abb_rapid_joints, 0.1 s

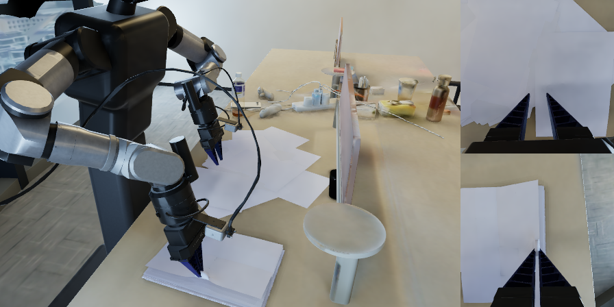R joints -30 -82 50 -112 -54 53 -34, 349 -368 55, 35 -3 -94, -11 -99 -1, 8. L joints -33 55 -66 -139 23 90 7, 237 155 54, 34 -2 -94, -7 -100 0, 38. Camera 581 -944 694, -23 85 -47, 96 26 0
T_ROB_R: MoveAbsJ [-30.0,-81.6,49.8,-112.0,-54.0,52.9,-34.5], vmax, fine, tool0;
T_ROB_R: g_MoveTo 8.3;
T_ROB_L: MoveAbsJ [-33.3,55.2,-66.5,-139.5,22.7,89.6,7.4], vmax, fine, tool0;
T_ROB_L: g_MoveTo 37.8;

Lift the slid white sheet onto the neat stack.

T_ROB_R: MoveAbsJ [-28.1,-79.1,49.7,-107.3,-53.0,50.2,-37.0], vmax, fine, tool0;
T_ROB_R: g_MoveTo 0.0;
T_ROB_L: g_MoveTo 38.5;
